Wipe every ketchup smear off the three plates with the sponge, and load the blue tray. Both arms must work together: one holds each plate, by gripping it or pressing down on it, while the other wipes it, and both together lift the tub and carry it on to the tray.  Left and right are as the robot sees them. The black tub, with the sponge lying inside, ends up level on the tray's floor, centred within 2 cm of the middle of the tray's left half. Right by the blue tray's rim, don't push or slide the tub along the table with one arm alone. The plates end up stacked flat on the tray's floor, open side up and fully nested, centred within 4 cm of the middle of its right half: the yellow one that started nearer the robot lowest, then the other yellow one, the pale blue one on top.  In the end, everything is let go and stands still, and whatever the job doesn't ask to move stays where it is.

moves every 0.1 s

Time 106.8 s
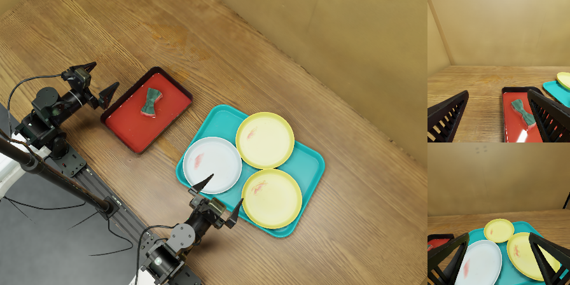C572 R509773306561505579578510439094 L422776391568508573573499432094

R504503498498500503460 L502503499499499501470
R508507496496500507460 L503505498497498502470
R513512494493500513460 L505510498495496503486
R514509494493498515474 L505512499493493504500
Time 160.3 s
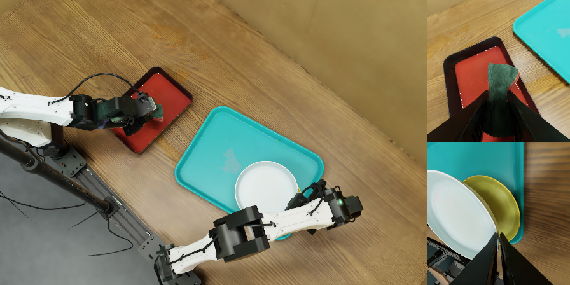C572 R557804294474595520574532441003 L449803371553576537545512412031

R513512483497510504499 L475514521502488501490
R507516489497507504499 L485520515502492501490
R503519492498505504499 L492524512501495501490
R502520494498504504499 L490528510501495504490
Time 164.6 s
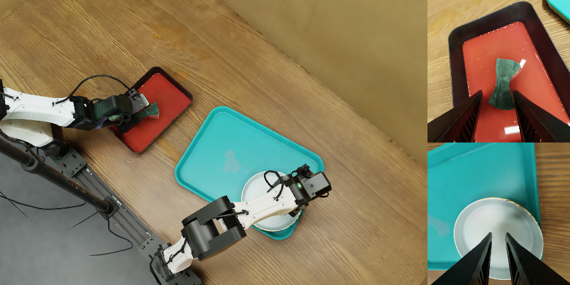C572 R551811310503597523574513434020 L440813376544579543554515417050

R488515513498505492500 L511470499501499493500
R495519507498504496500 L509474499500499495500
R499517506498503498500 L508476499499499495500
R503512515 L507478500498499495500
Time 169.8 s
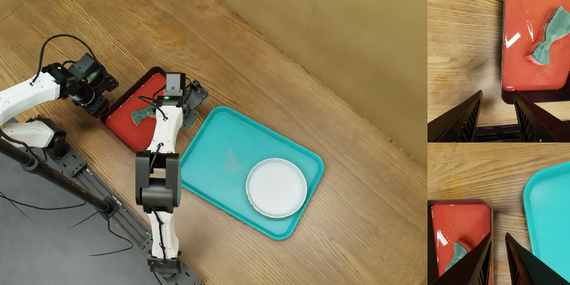C572 R478811374510595531574513434020 L411811377520598506576489436050

R494495510503501497500 L508490502500501496500
R495494509503501498500 L508490502500501496500
R498493508503501498500 L508490503500501496500
R500493507503501498500 L507492503500501497500
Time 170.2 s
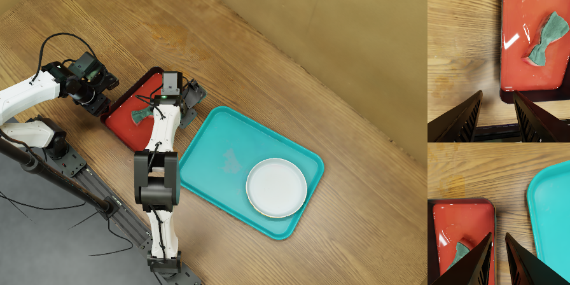C572 R476811374510594531574514434020 L413809378521598506575487436050

R500493506502500497500 L504496501
R500494506502500497500 L502498499
R500495505 L500500499
R500497502
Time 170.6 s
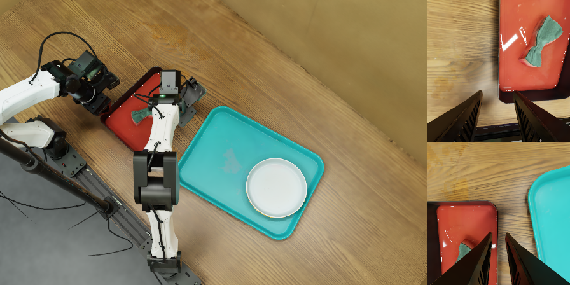C572 R476810376512594533574513434020 L413808378523597505575486435050

hold
hold
hold
hold
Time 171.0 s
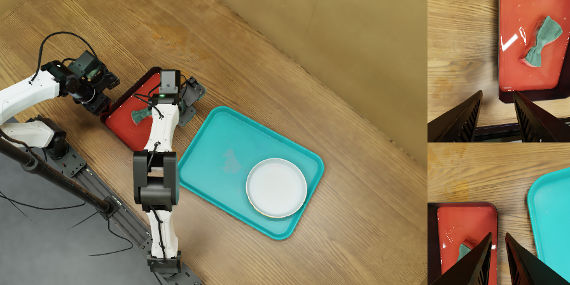C572 R476809376513594533574513434020 L413808378523597505575486435050

R501506502500500501530 L502507501
R502512504501500500530 L503512501
R502512504501500500514 L502513500
R502513501 L499516496
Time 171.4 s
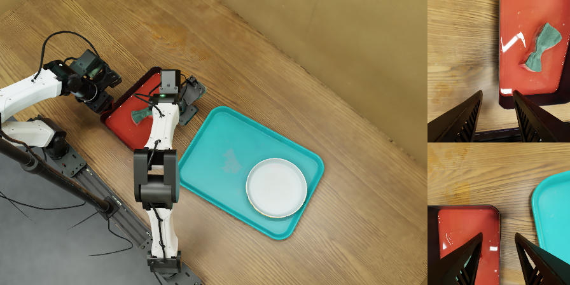C572 R476811378513593535574514434050 L415809380524597507575486435050

R503513499 L497518493
R503514499 L496520492498499503500
R504514499 L496519491498498503500
R504513499 L496519492498498503500
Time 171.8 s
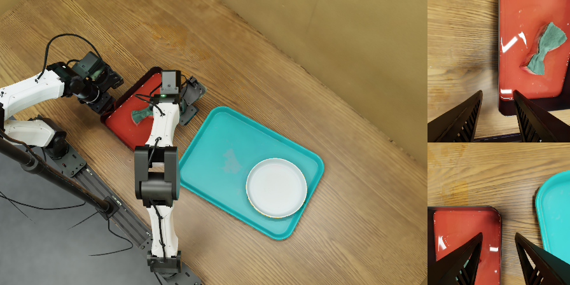C572 R476814379513593535574514434050 L416812380525597507575486435050

R505512499 L495519492498498503500
R505511499 L495518492498499503500
R505508498 L494515492498499503500
R504506498 L494512492499499503500
